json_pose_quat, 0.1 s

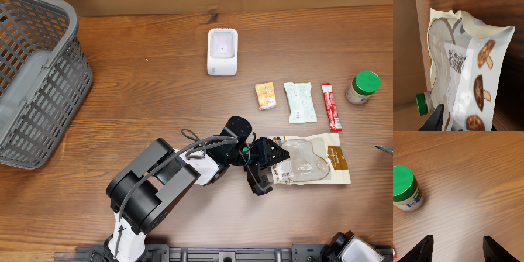R 298 -444 168, 69 -31 -66, -41 -91 0, 44. L 250 -143 68, 3 -91 -42, -1 42 -91, 22. Camera 24 34 915, 34 5 -94, 0 -100 -5
{"right": {"position": [0.298, -0.444, 0.168], "rotation": [0.087, 0.889, -0.193, 0.405], "gripper": 0.044}, "left": {"position": [0.250, -0.143, 0.068], "rotation": [0.011, -0.012, 0.844, -0.537], "gripper": 0.022}}

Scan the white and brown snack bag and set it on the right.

{"right": {"gripper": 0.045}, "left": {"position": [0.237, -0.137, 0.044], "rotation": [0.000, -0.018, 0.853, -0.522], "gripper": 0.017}}
